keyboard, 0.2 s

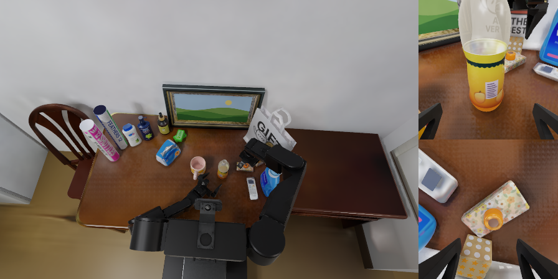R 256 1257 566, 3 100 -2, -72 3 70, 61. L 46 1272 457, 69 17 71, 72 0 -70, 99. Camera 1350, 1 87 50, 100 -1 0

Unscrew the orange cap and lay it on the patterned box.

R> r4 w2
